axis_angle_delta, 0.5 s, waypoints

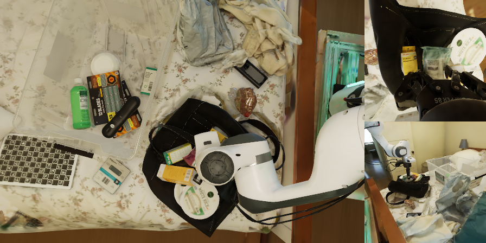R 496 275 134, -3 -2 -100, 42 91 -3, 70. Camera 582 269 1038, 2 -13 -99, -99 -16 0

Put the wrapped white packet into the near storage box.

position: 10.1 -9.6 17.5; rotation: 0.05 0.00 -1.00 34.0; gripper: 7.0
